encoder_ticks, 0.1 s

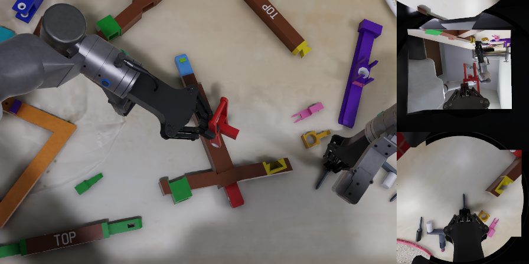R joints 95 50 -126 -96 5 -17 58, 332 -223 16, -20 13 -97, 55 84 0, 14. L joints -88 42 123 -74 95 30 78, 344 56 184, -43 -88 -20, 90 -44 -3, 5. Camera 178 198 848, 24 -18 -96, 1 -98 18
3130,2616,612,953,2104,1860,2712,14,1048,2522,3448,1204,3123,2386,2935,5

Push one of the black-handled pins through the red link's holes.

3149,2626,616,934,2122,1873,2730,0,1010,2489,3456,1178,3188,2388,2924,0
